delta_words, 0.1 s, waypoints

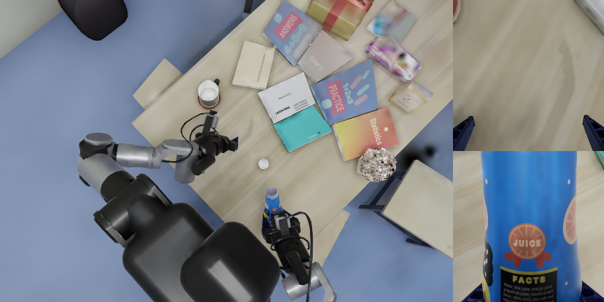R 161 1309 -29, -26 66 71, 95 6 29, 63. L -5 1355 255, 43 76 48, 90 -33 -29, 94. Camera 1423, 0 99 14, 100 0 0

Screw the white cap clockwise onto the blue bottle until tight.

R right 4 down 11 away 1 tipaway 18 ccw 1 tipleft 3 close 3 L right 64 up 8 near 41 tipnear 14 ccw 1 tipleft 8 close 7
